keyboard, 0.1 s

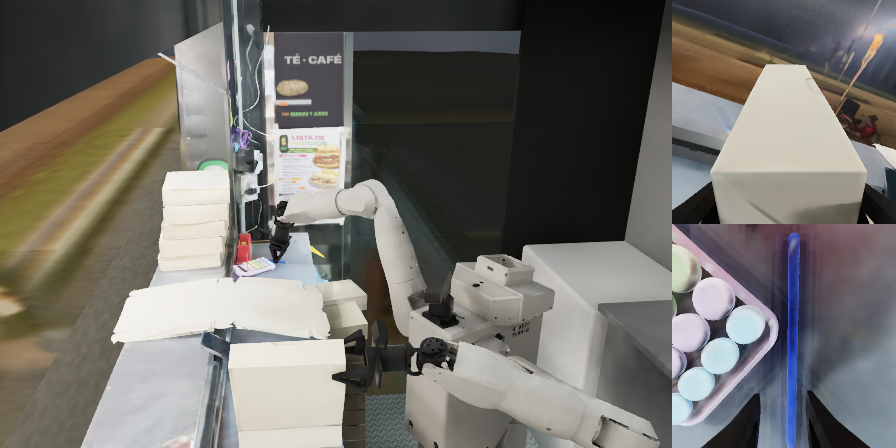R -233 961 2233, -21 98 4, 19 0 98, 28. L 0 722 1126, -100 0 -9, -9 -34 94, 71. Base. Head -52 9. Camera 980, 0 34 94, 100 0 0

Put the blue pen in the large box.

R> d3 f2 w3 x1
